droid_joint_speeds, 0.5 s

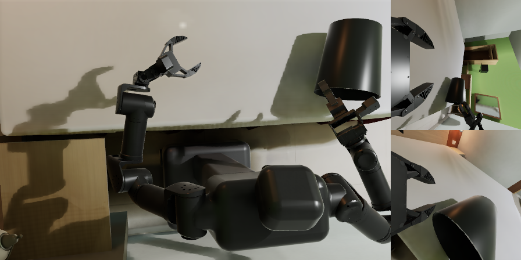R joints 58 -48 -36 -145 -117 8 -41, 350 -352 837, 75 6 -66, -48 -65 -60, 62. L joints -9 33 -8 -99 23 14 -53, 506 135 832, 44 -87 -21, -89 -45 0, 94. Camera 314 363 2147, -7 -16 -99, -5 -99 16

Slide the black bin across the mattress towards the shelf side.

[0.35, 0.03, -0.36, 0.26, 0.30, 0.54, 0.67, 0.35, 0.00, 0.00, 0.00, 0.00, 0.00, 0.00, 0.00, 0.00]
